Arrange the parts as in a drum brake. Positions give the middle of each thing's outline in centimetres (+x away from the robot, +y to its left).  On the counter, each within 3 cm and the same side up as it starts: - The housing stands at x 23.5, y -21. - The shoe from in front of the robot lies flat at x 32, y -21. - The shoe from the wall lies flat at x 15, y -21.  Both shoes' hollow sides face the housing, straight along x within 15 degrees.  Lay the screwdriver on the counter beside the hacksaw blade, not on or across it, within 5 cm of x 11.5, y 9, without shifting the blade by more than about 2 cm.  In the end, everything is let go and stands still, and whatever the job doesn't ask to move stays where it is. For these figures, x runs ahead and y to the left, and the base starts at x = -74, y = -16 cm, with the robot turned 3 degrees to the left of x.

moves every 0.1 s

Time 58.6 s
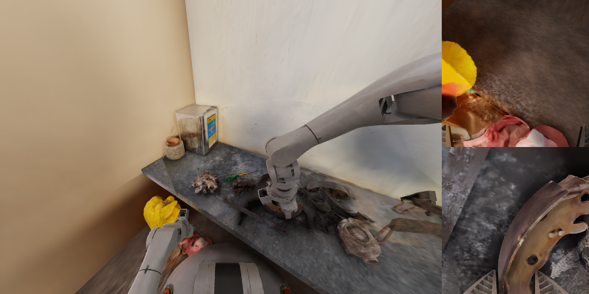C532 R574645335535593512506486599033e597515310 L449712350502587550600498499119e436607232 E500533

R498498506
R500498503
R500498502
R500498502
R500499502
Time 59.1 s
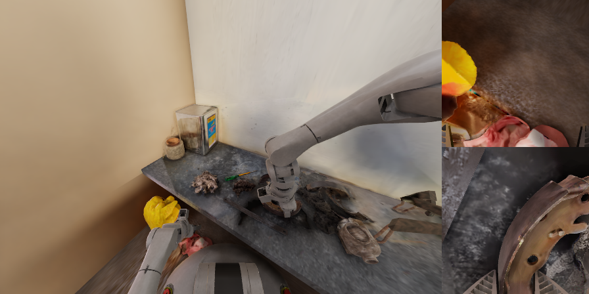C532 R574645336535593512505485599032e596514311 L449712350502587550600498499119e436607232 E500533

hold
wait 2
R500499500500500500525
R500499500500500500525
R500500500500500500523
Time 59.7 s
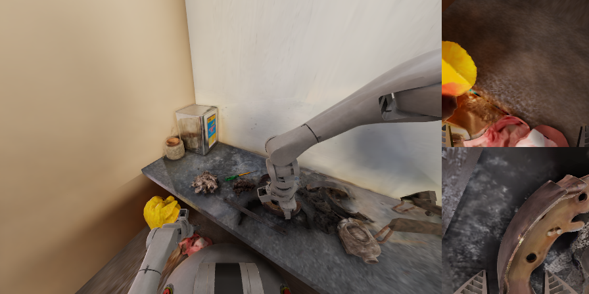C532 R574645336535593513506485599053e596514311 L449712350502587550600498499119e436607232 E500533

hold
hold
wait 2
R500488499
R500475499
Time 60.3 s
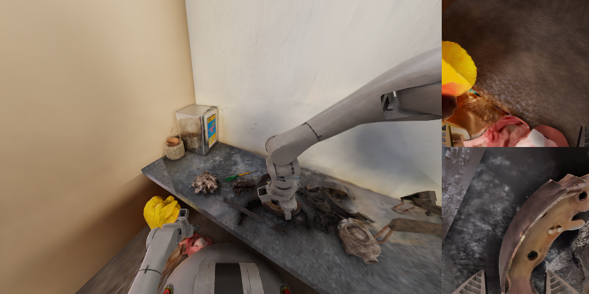C532 R574643335535593512505485599055e596511310 L449712350502587550600498499119e436607232 E500533

R499460503e497461491
R497451505e496452487
R488455517501497503500
R481464525501495505500
